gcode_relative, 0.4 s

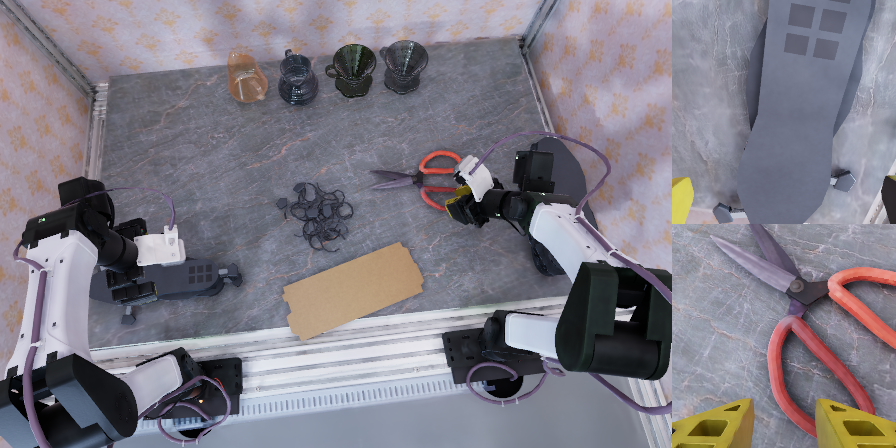R 302 -276 71, 47 48 -74, 65 -76 -7, 28. L 217 357 121, 3 -1 -100, -99 -16 -3, 92. Camera -4 3 878, 33 -2 -94, -11 -99 -2

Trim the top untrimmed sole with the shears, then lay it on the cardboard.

T1 G91 G1 X0.0 Y7.9 Z-8.2 A0.8 B-1.0 C1.6 S27.8
T2 G91 G1 X-0.8 Y-1.0 Z-5.3 A-0.1 B0.3 C-3.3 S92.6
